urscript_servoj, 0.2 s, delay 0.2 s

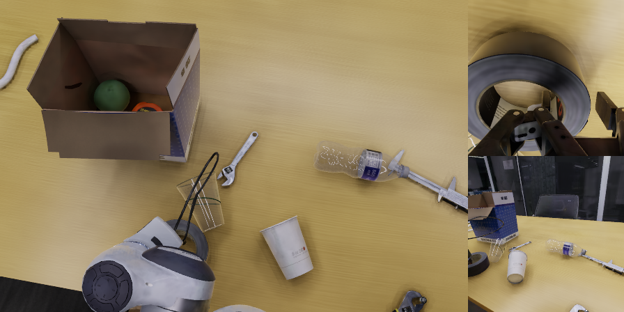R joints 22 9 29 -142 -42 157 76, 317 408 33, 26 6 -96, -21 98 1, 53. Camera 219 216 989, 33 7 -94, 21 -98 0
servoj([0.3887, 0.1545, 0.5110, -2.4783, -0.7271, 2.7419, 1.3332])
rq_move(102)

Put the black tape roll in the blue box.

servoj([0.3902, 0.1546, 0.5110, -2.4780, -0.7286, 2.7419, 1.3352])
rq_move(219)
